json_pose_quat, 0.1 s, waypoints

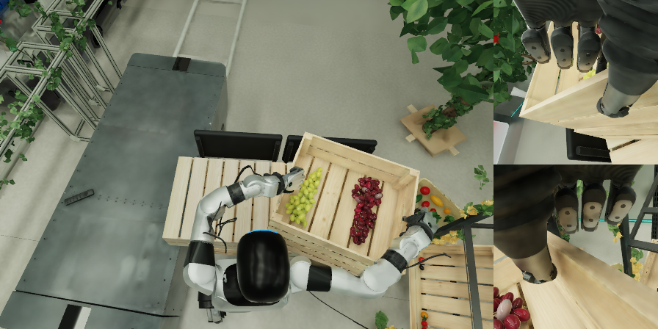R 194 -539 527, 49 12 -86, -46 88 -14, 28, tips 8 -72 138, 9 -115 141, 14 -82 88, 27 -83 81, 44 -87 80. L 343 -140 528, 57 10 -82, 3 -99 -10, 20, tips 9 79 136, 7 114 137, 12 85 87, 24 86 79, 40 92 76. Camera -87 26 1422, 48 -2 -88, -2 -100 1
{"right": {"position": [0.194, -0.539, 0.527], "rotation": [0.262, -0.247, 0.933, -0.006], "gripper": 0.028, "thumb": [0.008, -0.072, 0.138], "index": [0.009, -0.115, 0.141], "middle": [0.014, -0.082, 0.088], "ring": [0.027, -0.083, 0.081], "little": [0.044, -0.087, 0.080]}, "left": {"position": [0.343, -0.140, 0.528], "rotation": [0.053, -0.953, 0.000, -0.298], "gripper": 0.020, "thumb": [0.009, 0.079, 0.136], "index": [0.007, 0.114, 0.137], "middle": [0.012, 0.085, 0.087], "ring": [0.024, 0.086, 0.079], "little": [0.040, 0.092, 0.076]}}

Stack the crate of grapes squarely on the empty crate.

{"right": {"position": [0.195, -0.538, 0.526], "rotation": [0.258, -0.254, 0.932, -0.007], "gripper": 0.082, "thumb": [-0.002, -0.050, 0.139], "index": [0.000, -0.146, 0.139]}, "left": {"position": [0.345, -0.138, 0.527], "rotation": [0.059, -0.953, -0.005, -0.298], "gripper": 0.082, "thumb": [0.002, 0.055, 0.140], "index": [0.000, 0.143, 0.139]}}
